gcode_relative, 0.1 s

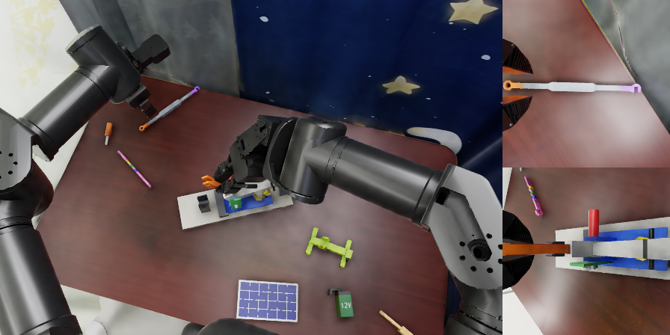R 393 146 161, -24 47 -85, -88 -47 -1, 12. L 570 405 68, 11 -7 -99, -56 -83 -1, 25. Camera 148 14 969, 35 9 -93, 26 -97 0

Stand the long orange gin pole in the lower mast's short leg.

T1 G91 G1 X0.2 Y-0.6 Z-0.8 A0.0 B0.0 C0.0 S0.0
T2 G91 G1 X0.0 Y0.0 Z0.0 A0.0 B0.0 C0.0 S25.8
